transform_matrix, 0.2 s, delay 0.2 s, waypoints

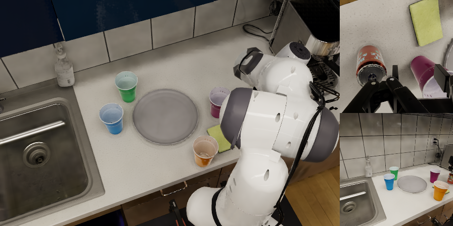R 406 -288 295, 16 18 -97, 26 94 22, 53. Camera -188 245 1427, 50 -19 -85, -35 -94 0
matrix: -0.953 0.257 0.158 0.406 0.284 0.941 0.183 -0.288 -0.102 0.219 -0.970 0.295; gripper: 0.053

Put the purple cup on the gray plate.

matrix: -0.994 0.098 0.054 0.474 0.101 0.993 0.066 -0.250 -0.047 0.071 -0.996 0.295; gripper: 0.054
